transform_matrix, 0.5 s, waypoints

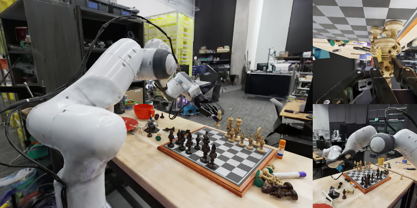R 677 15 110, -12 -88 -46, 99 -9 -8, 26. Camera -99 -388 398, 64 72 -25, 75 -66 0
matrix: -0.031 0.992 -0.122 0.677 0.467 -0.093 -0.879 0.015 -0.884 -0.084 -0.460 0.110; gripper: 0.026

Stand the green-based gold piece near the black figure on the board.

matrix: 0.055 0.994 -0.097 0.698 0.376 -0.111 -0.920 0.020 -0.925 0.015 -0.380 0.110; gripper: 0.000
